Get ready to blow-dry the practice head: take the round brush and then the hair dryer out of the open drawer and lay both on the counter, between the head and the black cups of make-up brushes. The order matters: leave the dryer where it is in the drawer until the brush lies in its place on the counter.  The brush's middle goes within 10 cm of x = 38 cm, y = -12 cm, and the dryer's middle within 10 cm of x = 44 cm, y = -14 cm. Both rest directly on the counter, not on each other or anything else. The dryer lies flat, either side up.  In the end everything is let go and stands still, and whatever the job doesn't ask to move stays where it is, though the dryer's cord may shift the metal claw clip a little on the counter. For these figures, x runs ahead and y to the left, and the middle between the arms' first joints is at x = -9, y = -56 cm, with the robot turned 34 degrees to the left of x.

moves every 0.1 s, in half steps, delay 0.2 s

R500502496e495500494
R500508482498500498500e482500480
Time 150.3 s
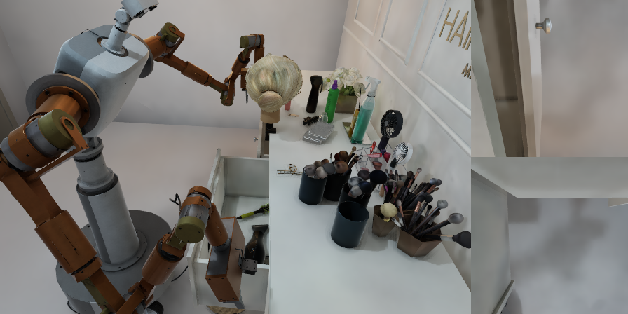C534 R503667349529596496489500401084e440669341 L526651580499600501401499512084e493644619

R498512462496500496500e464500462
R494516444493500495500e445498442
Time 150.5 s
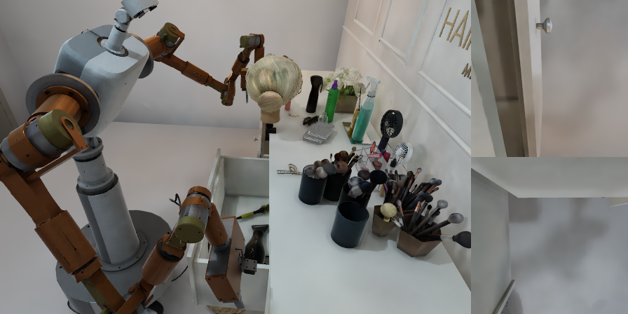C534 R503668349529596497488500401084e439669341 L526651580499600501401499512084e493644619

R490518431493500493500e428492425
R487514421493500491500e414482413
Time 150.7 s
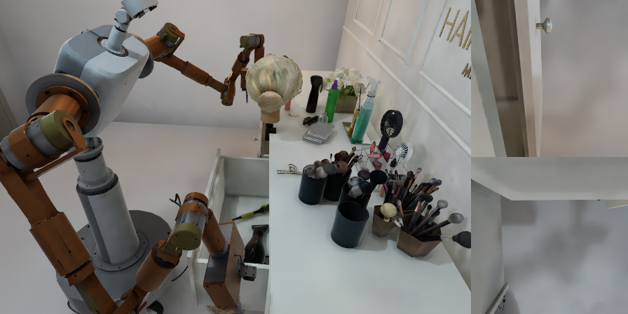C534 R503669344531595495488499401084e435669336 L526651580499600501401499512084e493644619

R485508417493498489500e403468402
R485500415493494487500e396452395
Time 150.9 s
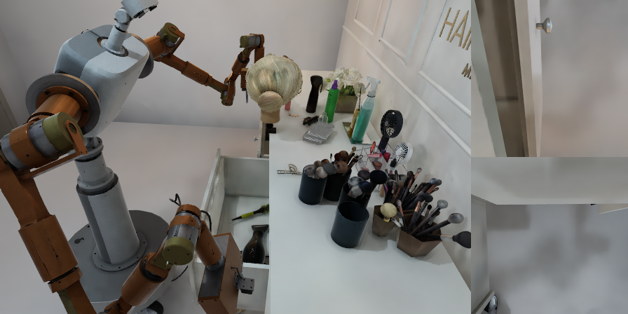C534 R502670336535594493488497401084e427668328 L526651580499600501401499512084e493644619

R483488419493492487500e396432391
R485476431493492489500e399412388
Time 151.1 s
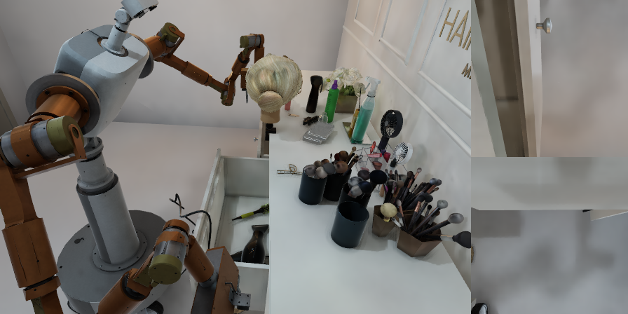C534 R501670328540591491488495401084e416664317 L526651580499600501401499512084e493644619

R488466449497488488500e408390389
R493456469501484488500e416372396
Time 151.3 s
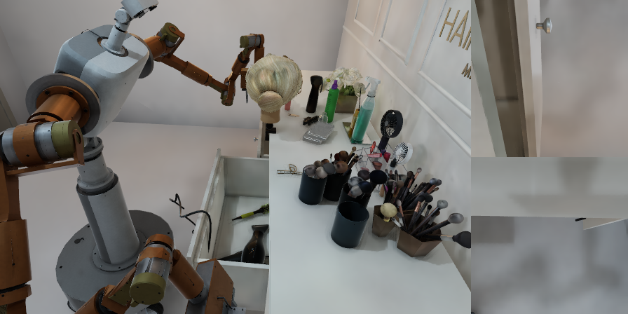C534 R499668320545589490491494401084e405656305 L526651580499600501401499512084e493644619

R497450492503482490500e433356405
R504446518507480491500e457344416
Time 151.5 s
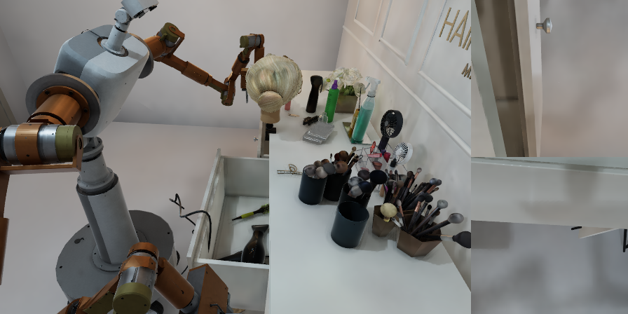C534 R499663315550586492495494400084e396644293 L526651580499600501401499512084e493644619

R509448543513478495500e480338428
R510452569518478498500e504336441
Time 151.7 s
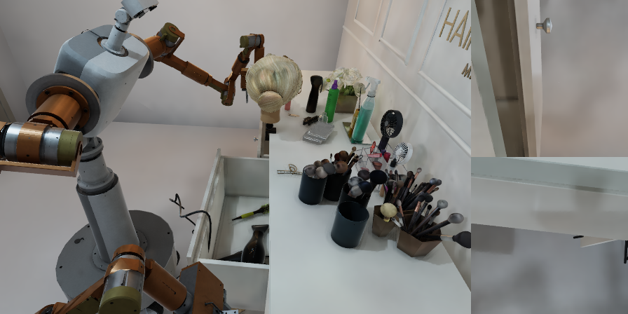C534 R499656315555584498502496400084e390628284 L526651580499600501401499512084e493644619

R510458591522480502500e528342457
R512468607527480505500e551352470
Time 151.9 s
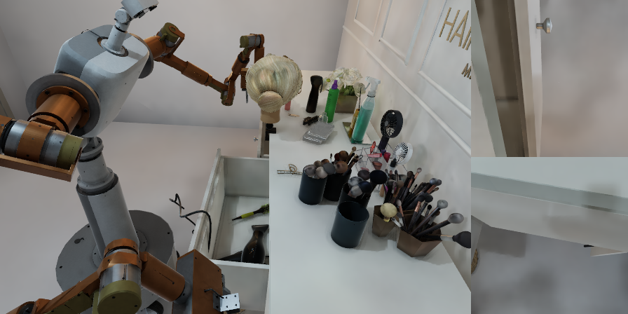C534 R500650322557582508510503401084e388611277 L526651580499600501401499512084e493644619

R509476620529482509500e569366483
R505484624532486513500e582386495
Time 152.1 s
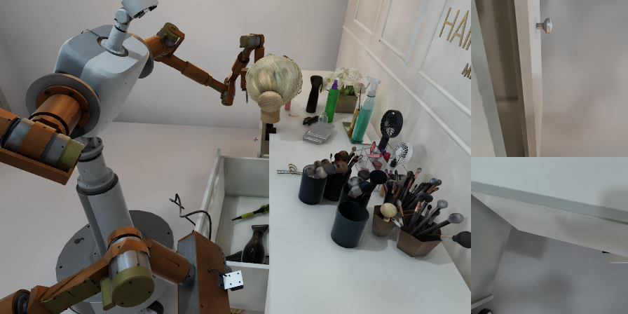C534 R502645332555581520517512402084e392595272 L526651580499600501401499512084e493644619

R504490626532490515500e589404504
R501498621532492517500e592424512
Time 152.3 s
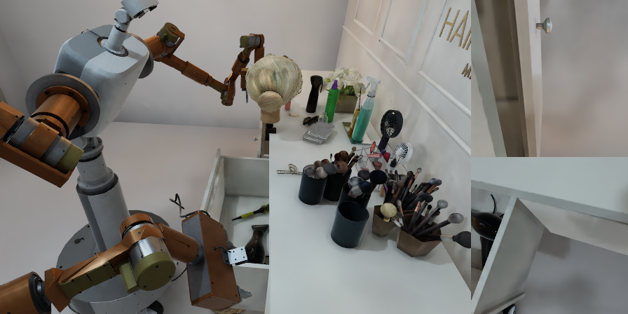C534 R503642346551579533523524406084e399581271 L526651580499600501401499512084e493644619

R498504613530494519500e588444517
R495510599526498519500e585460519
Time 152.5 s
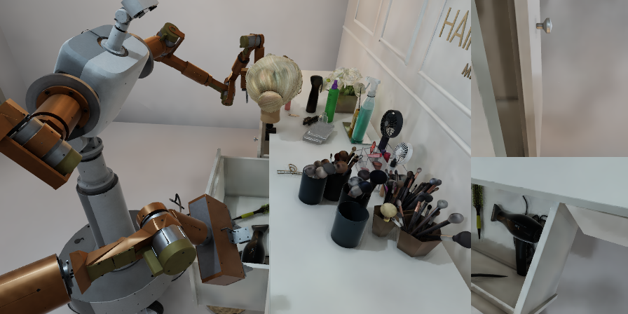C534 R504640360546577544524537410084e408571271 L526651580499600501401499512084e493644619

R497506585524500516500e570472519
R497506567519502512500e556484516
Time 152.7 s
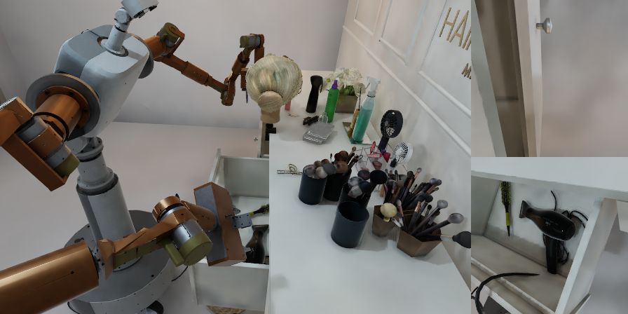C534 R503640372540574554523549416084e418566273 L526651580499600501401499512084e493644619

R497508547513502511500e542490514
R501506526507500505500e525496507
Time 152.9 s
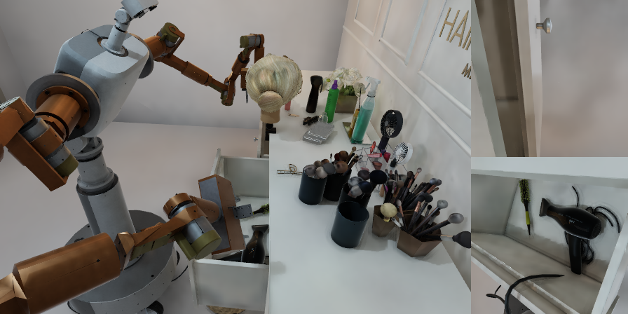C534 R503640381536571560520557420084e425563275 L526651580499600501401499512084e493644619

R501504508e510500503
R500504500
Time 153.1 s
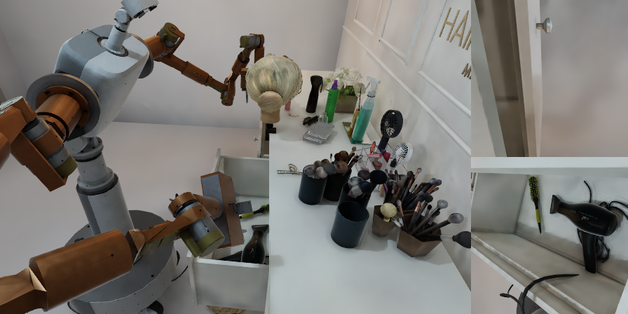C534 R502640385534570563518561423084e428562276 L526651580499600501401499512084e493644619

R504504498
R504504498
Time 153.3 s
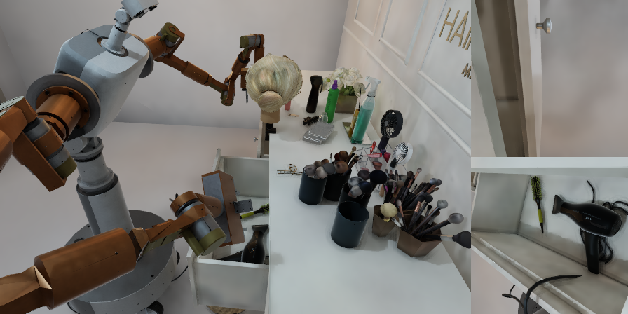C534 R502640386534570563518561423084e429562276 L526651580499600501401499512084e493644619

R502502498
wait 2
R504518518496498500460
R506536536490496501460
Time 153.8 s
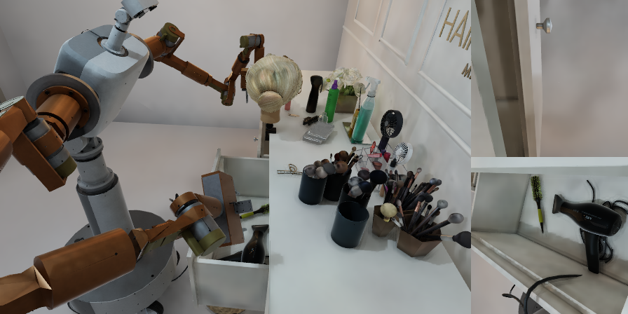C534 R502640386534570563517561423084e430562276 L526651580499600501401499512084e493644619

R506552556486492500476
R508564570482490500491
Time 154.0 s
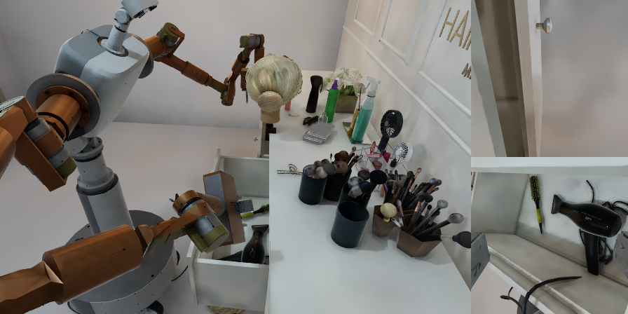C534 R503643388533571562518560422056e435561278 L526651580499600501401499512084e493644619

R507572580480488500500
R507574584480486498500
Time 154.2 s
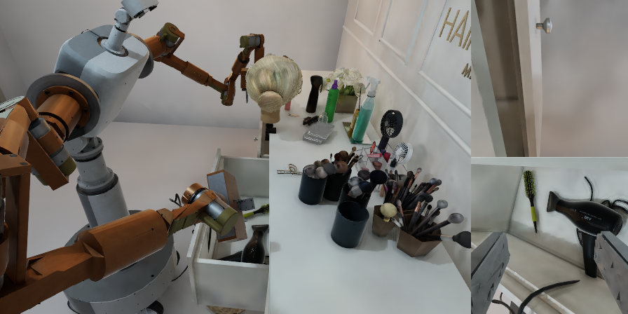C534 R504649395532575558519555419042e447558285 L526651580499600501401499512084e493644619

R507576584480486498500e629504617
R507576584480486500500e616522620
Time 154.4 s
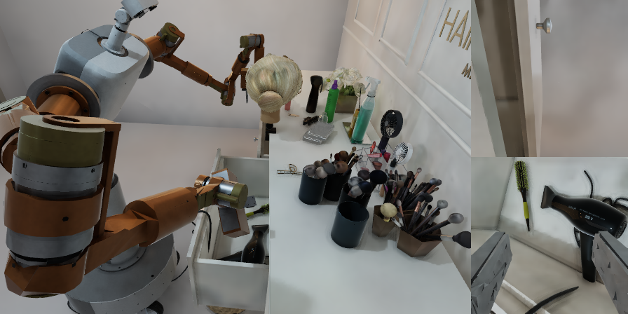C534 R505657403530579554522549416040e462555295 L526651580499600501401499512084e493644619

R507576584480488500500
R505578584482490502500
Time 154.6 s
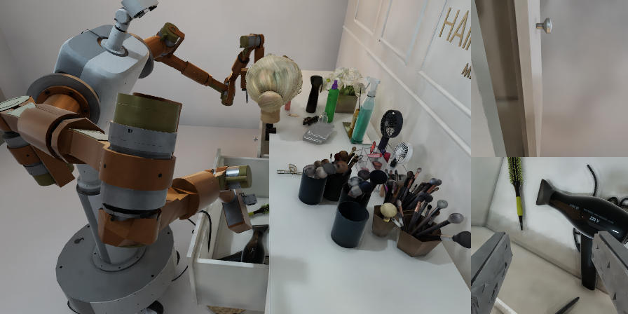C534 R506665412528583549526542413040e476556308 L526651580499600501401499512084e493644619

R503578584484490502500
R505576584486490502500
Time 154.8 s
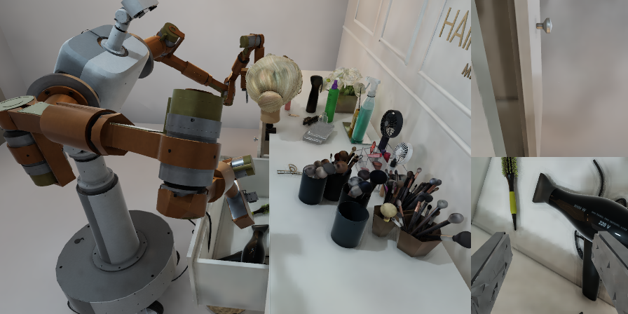C534 R508673421526586544529536411040e486561320 L526651580499600501401499512084e493644619

R505576584486492502500
R505576584488494499500
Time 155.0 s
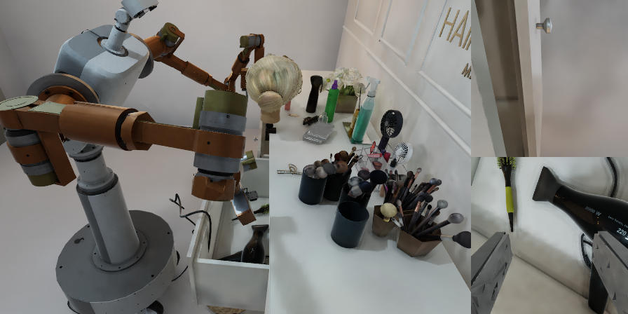C534 R509682429524589539532531411040e493566333 L526651580499600501401499512084e493644619

R503576584490494501500
R501576582492494501500
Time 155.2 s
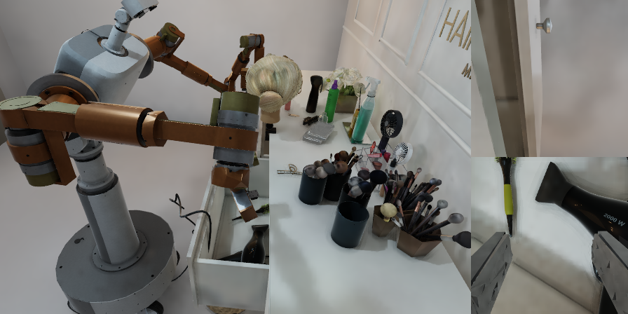C534 R510690438523591535535526410040e498572345 L526651580499600501401499512084e493644619

R499574581494496501500
R496572579494496501500
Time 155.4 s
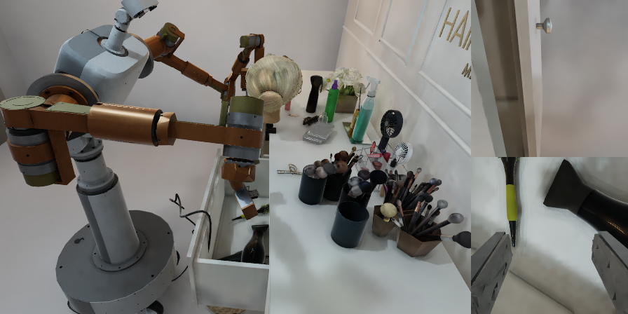C534 R511698447522592532536523410040e501579357 L526651580499600501401499512084e493644619

R495560567
R492552557498498500500
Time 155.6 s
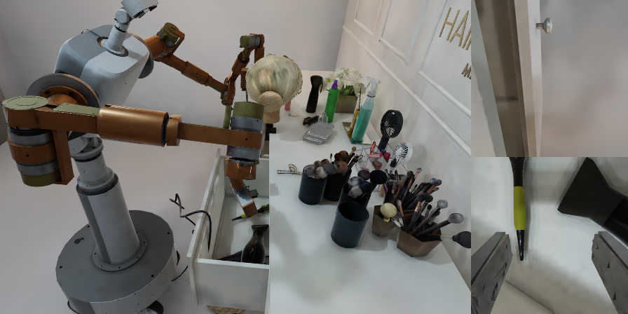C534 R511706456522593531538521410040e502586367 L526651580499600501401499512084e493644619

R493540545
R494532535
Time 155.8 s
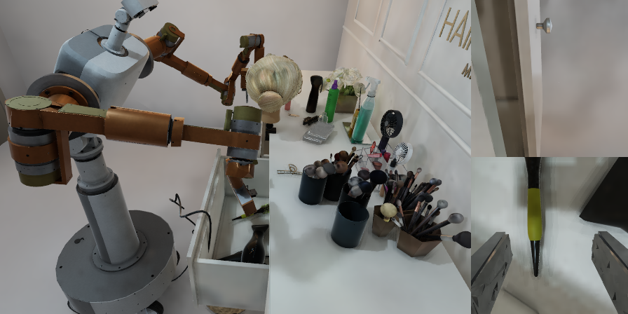C534 R510712463521593530538520410040e502591375 L526651580499600501401499512084e493644619

R498516518
R498504504
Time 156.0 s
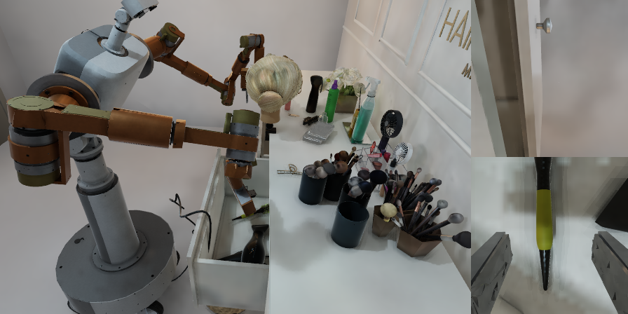C534 R510716467521593529538520410040e501595379 L526651580499600501401499512084e493644619

hold
hold
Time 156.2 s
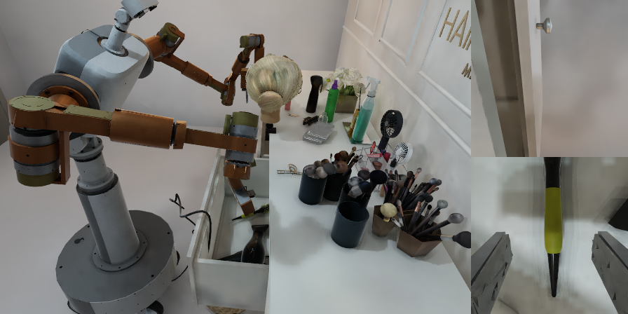C534 R509718469521593529539520410040e501597381 L526651580499600501401499512084e493644619

hold
R503522508
R505544513498500500500
R503550512
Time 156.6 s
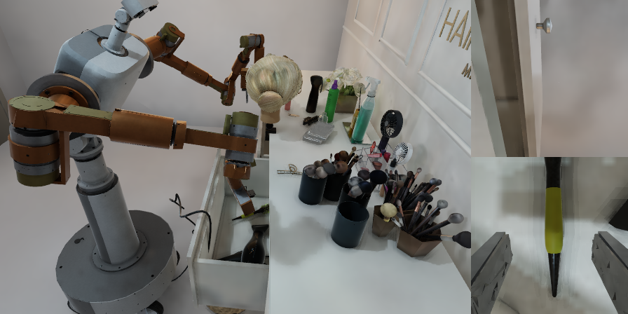C534 R510718469521593529538520410040e500598381 L526651580499600501401499512084e493644619

R501550510
R501540508
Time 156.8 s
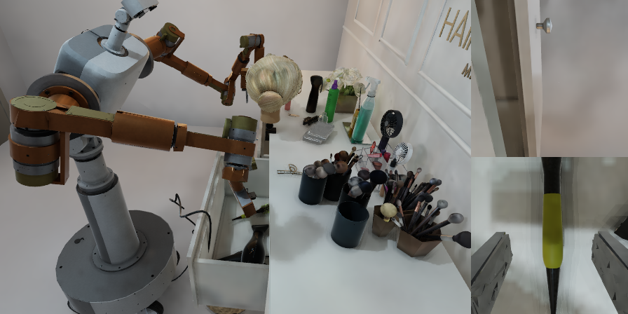C534 R511723470521593529539519410040e500601383 L526651580499600501401499512084e493644619

R498530504
R500526502
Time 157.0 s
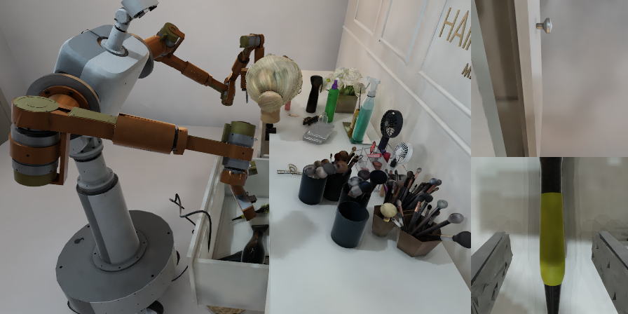C534 R511728471521593528538519410040e498605385 L526651580499600501401499512084e493644619

R500522502
R500512502
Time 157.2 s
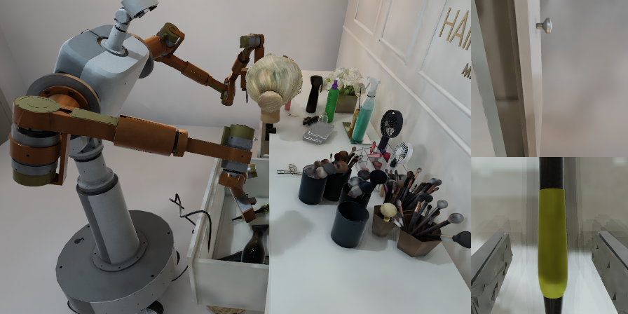C534 R511731472521593529538519410040e498608386 L526651580499600501401499512084e493644619

hold
hold
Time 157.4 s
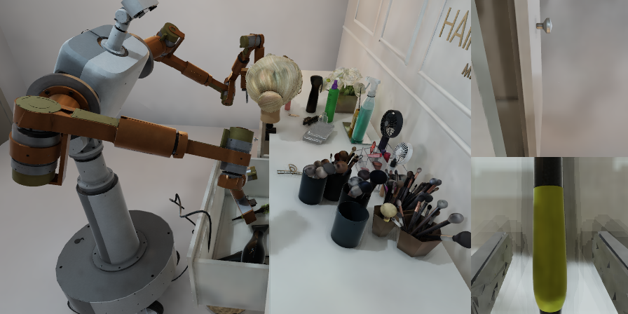C534 R511733472521594528538519410040e497609387 L526651580499600501401499512084e493644619

hold
R500500500500500500460
